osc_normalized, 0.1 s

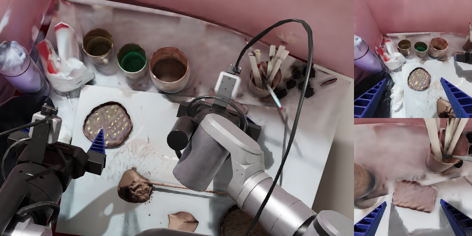R 450 -48 27, 55 -8 -83, -17 -99 -1, 103. L 337 222 195, 80 -11 -58, -12 -99 2, 103. Camera 127 0 1230, 24 4 -97, 15 -99 0

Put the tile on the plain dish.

[0.005, -0.003, -0.017, 0.000, 0.000, 0.000, -1.00, 0.000, 0.000, 0.000, 0.000, 0.000, 0.000, -1.00]
